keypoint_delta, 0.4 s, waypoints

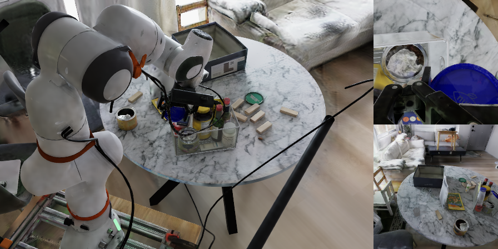R -55 873 886, -28 96 -8, -95 -29 -11, 76. Camera 1058, -1 71 70, 100 1 0

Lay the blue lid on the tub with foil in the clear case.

R522501509479495481512499481
